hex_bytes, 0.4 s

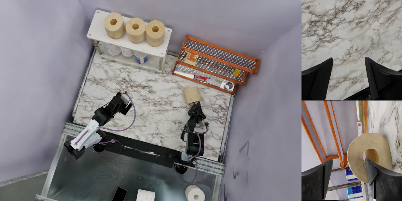R 333 1427 223, 58 14 80, -18 98 -4, 68. L -161 1294 212, 48 72 51, 73 0 -69, 67. Camera 1522, 0 98 18, 100 0 0

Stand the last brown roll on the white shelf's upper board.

8027FE7FD8008008003FB8017FA8027FA7F980640D
